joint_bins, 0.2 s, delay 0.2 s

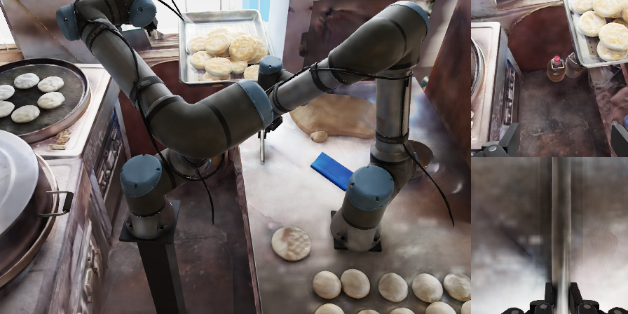R joints -38 -104 -125 -38 90 -130, 394 -21 23, 0 5 -100, -3 100 5, 17. L joints -45 -54 -109 -84 72 40, 380 381 427, 49 1 -87, 1 -100 -1, 87. Camera -788 1 1102, 70 5 -71, 7 -100 0

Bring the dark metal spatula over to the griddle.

128 127 128 129 128 128 0 128 128 128 128 128 128 254
